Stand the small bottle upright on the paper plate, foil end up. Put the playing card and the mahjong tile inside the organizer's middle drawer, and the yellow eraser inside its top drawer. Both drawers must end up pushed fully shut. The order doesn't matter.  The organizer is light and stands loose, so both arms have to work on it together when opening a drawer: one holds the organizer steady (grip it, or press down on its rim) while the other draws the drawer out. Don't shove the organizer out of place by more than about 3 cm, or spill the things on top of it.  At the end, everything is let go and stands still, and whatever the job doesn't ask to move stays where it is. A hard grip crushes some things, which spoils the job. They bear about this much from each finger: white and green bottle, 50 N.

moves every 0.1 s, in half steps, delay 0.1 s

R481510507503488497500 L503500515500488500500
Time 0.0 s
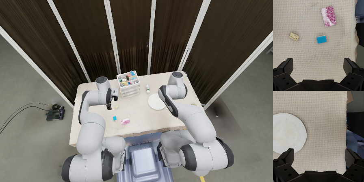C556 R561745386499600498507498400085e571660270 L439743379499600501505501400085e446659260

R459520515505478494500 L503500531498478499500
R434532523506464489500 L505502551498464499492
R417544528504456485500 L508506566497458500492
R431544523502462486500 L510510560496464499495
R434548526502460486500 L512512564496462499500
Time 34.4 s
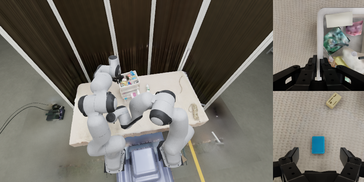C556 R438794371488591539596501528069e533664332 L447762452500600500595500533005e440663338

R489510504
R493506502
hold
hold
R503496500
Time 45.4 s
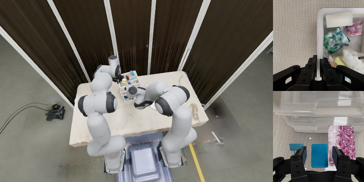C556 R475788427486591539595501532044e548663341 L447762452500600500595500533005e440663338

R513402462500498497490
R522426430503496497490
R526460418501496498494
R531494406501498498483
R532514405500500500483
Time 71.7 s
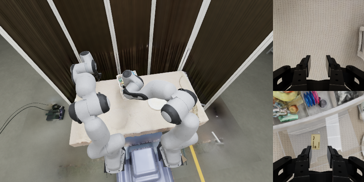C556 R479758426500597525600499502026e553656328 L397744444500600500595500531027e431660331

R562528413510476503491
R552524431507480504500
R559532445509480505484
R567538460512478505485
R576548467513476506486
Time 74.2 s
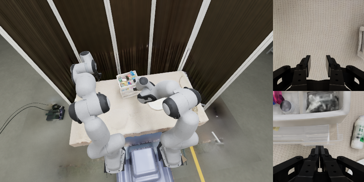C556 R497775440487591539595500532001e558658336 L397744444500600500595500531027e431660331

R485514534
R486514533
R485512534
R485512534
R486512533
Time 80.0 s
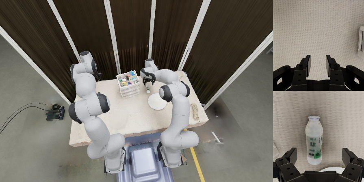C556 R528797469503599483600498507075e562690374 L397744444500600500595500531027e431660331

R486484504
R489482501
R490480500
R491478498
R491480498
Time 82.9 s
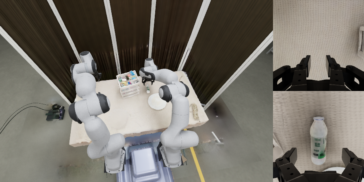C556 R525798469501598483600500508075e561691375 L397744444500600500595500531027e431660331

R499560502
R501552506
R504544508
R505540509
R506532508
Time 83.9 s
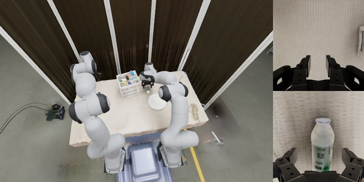C556 R524810467499598482600502507075e561695377 L397744444500600500595500531027e431660331

R508528509502502494500
R508522509502502494500
R507516511502502494460
R507514511502500494460
R507512511502500494460
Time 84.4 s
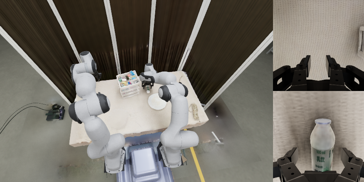C556 R524812467499598482600503507062e561696378 L397744444500600500595500531027e431660331

R507512511502500494460
R507512511502500494460
R505510509502500494460
R501508508501500496464
R501508508501500496464
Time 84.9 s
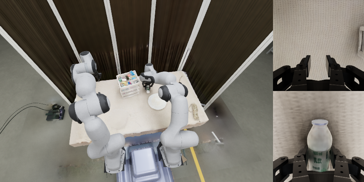C556 R525812467500598482600502507035e561696378 L397744444500600500595500531027e431660331

R501508508501500496465
R501508508
R502508507
R502508507
R502508507
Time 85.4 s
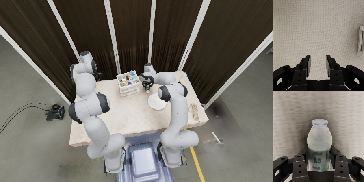C556 R525812468501598483600500507035e560696378 L397744444500600500595500531027e431660331

R502508507
R502508507
R502508507
R503508505
R502508504
R503508503
R503508503
R503508503
R503508503
R503482503500502500490
R503456500
R510428488513510500490
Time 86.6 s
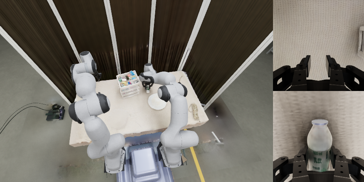C556 R525812468501599483600500507035e560695377 L397744444500600500595500531027e431660331

R513404472524518502490
R522402451536524501490
R532408427540528499490
R540426408539530496490
R545442399539530494490
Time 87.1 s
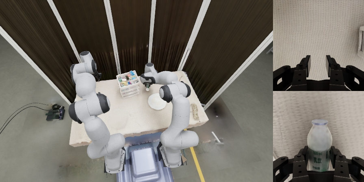C556 R525802471499600502600501495035e561685370 L397744444500600500595500531027e431660331

R544454396540532492490
R542458400542532490490
R538458401542532490490
R535456404542532490490
R534454406542534490490
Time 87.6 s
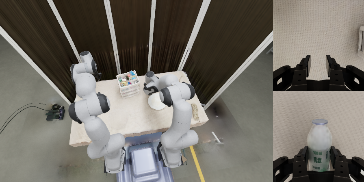C556 R531798461509595529597498476035e558671357 L397744444500600500595500531027e431660331

R533454410540534492490
R533456413539534491490
R532460417539536491490
R534464419540536489490
R538468423538538485490
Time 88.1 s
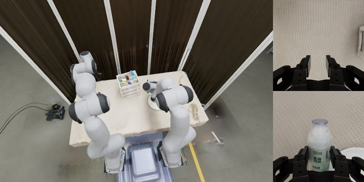C556 R535794451524583550591498459035e550665346 L397744444500600500595500531027e431660331

R538472425538538482490
R540474427539536481490
R542480428539536478490
R543484426538534477490
R543490426535534474490
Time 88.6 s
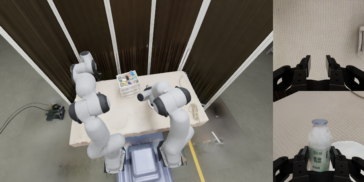C556 R540792442546564561581499441035e545663340 L397744444500600500595500531027e431660331

R543498429533534473490
R543506432531532471490
R544512435527532473490
R540514439519530477490
R538510445515528479490
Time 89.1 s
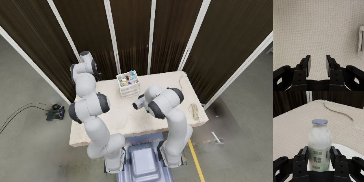C556 R544792434565542564570501428035e537666340 L397744444500600500595500531027e431660331

R533506454513524482490
R530502460511522483490
R530502460510522485490
R529502459508522484490
R529502456508522484490
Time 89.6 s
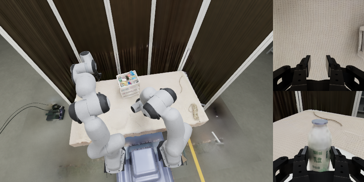C556 R547794430574530561563501423035e530671342 L397744444500600500595500531027e431660331

R526500459507520485490
R522500464505516488490
R521496468501514493490
R521494471501512496490
R521492471500512497490
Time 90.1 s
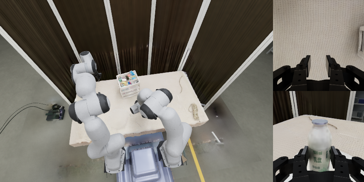C556 R548795428578524558560501420035e526674343 L397744444500600500595500531027e431660331

R523490469500512497490
R517492473498508496490
R512494479497506497490
R510496485
R506496492
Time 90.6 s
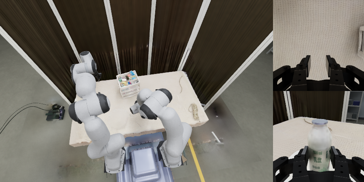C556 R550795425581522555556501417035e525674343 L397744444500600500595500531027e431660331

R505496497
R503494500
R500494500
R499496502
hold
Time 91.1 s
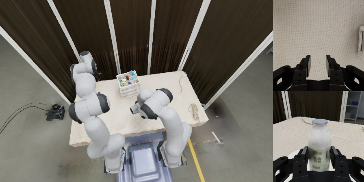C556 R551794424581522554555500417035e526674343 L397744444500600500595500531027e431660331

hold
hold
R500504500
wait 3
R499502502
R499512502
R497522503
R497528503
R499534504
R499536504
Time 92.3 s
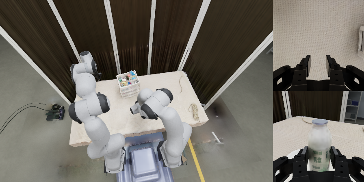C556 R550795424581522554556499417035e526674343 L397744444500600500595500531027e431660331

R499536507
R497536510
R495536512
R495530512
R494526511
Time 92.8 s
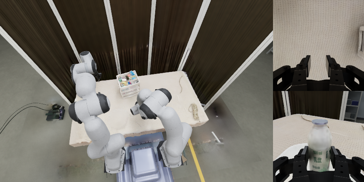C556 R551799423581523554556497417035e525676344 L397744444500600500595500531027e431660331

R494520511
R494518511
R495516512
R497516510
R498514509
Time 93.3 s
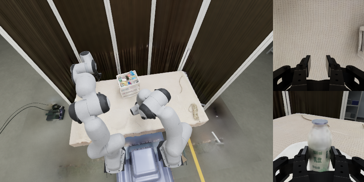C556 R551800424581523554556498417035e524677345 L397744444500600500595500531027e431660331

R498510506
R499508504
R499508504
R499508504
R499508504
R499508504
R499508504
R499508504
R499508504
R499508504
R499508504
R499508504502498501540
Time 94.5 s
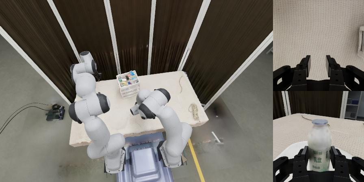C556 R550800424581522554555499417035e523677346 L397744444500600500595500531027e431660331

R499508504502498501540
R498508506500498500540
R499504504500498500536
R499500502500498500527
R500496500500498500519
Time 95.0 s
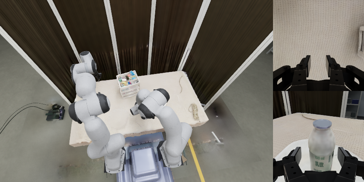C556 R550802425581522554555500417066e523679346 L397744444500600500595500531027e431660331

R482482487500498500510
R464470475
R448462465
R445452460
R452448455
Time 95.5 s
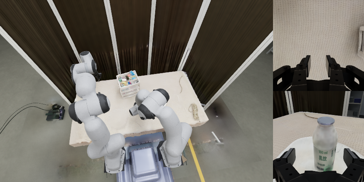C556 R546801424580523556557501418080e522678345 L397744444500600500595500531027e431660331

R465450455498504496500
R478456461497506495500
R487462463497506495500
R492464465497506495500
R492466465497506495500
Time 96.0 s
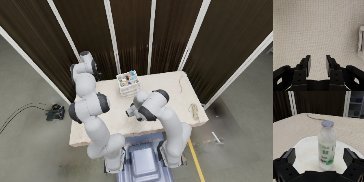C556 R538797420579523557558503418080e522676341 L397744444500600500595500531027e431660331

R492466465497506495500
R491466467497504495500
R491466467497504495500
R494468469497504495500
R500472472497506495500
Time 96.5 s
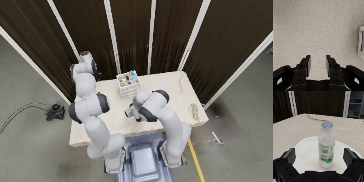C556 R536796419579523557558503418080e522675340 L397744444500600500595500531027e431660331

R505474473497506495500
R506476474494506495500
R506476477494506495500
R506476477495506496500
R504478480
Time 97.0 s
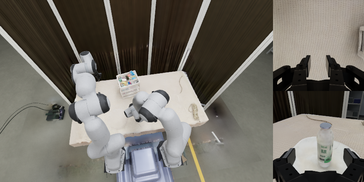C556 R536795417580523555557502418080e522674339 L397744444500600500595500531027e431660331

R503484484
R502490488
R502498494
hold
R500504503
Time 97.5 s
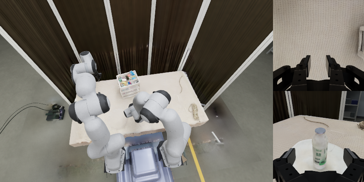C556 R536792415581523554556500417080e524672338 L397744444500600500595500531027e431660331

R499504504
R499504504
R499504504
R499504504
R499504504
R499504504
R499504504
R499504504
R499504504
R499504504
R499504504
R500504503
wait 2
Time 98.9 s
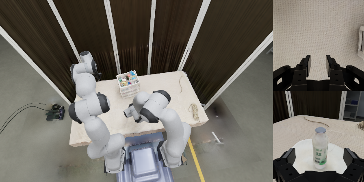C556 R536792415581523554555500417080e524672338 L397744444500600500595500531027e431660331

hold
hold
hold
hold
hold
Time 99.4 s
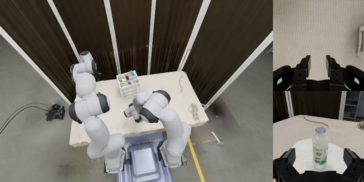C556 R536792415581523554555500417080e523673338 L397744444500600500595500531027e431660331

done
